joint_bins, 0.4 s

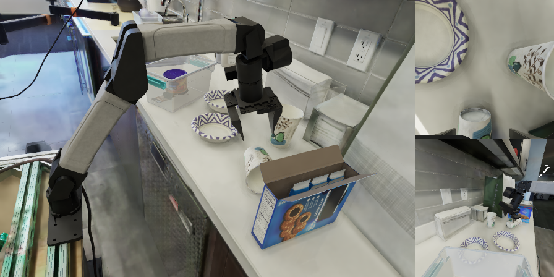R joints -3 125 129 -77 -7 -78, 476 -44 97, 31 10 -94, 93 -25 28, 74. Camera 111 -522 463, 35 75 -56, 92 -37 9

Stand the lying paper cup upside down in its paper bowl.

131 138 137 121 137 131 255
